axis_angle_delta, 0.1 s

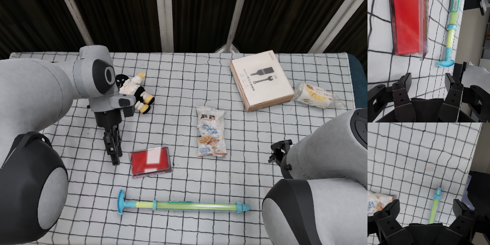R 367 -230 223, 0 1 -100, -97 -26 0, 85. L 424 211 58, -76 -20 -62, -60 -17 78, 55. Camera 246 -9 823, 38 3 -93, 9 -100 1

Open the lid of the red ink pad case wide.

right position: 0.0 0.0 0.0; gripper: 8.5
left position: 0.4 -2.4 0.0; rotation: -0.67 0.03 0.74 0.3; gripper: 5.5
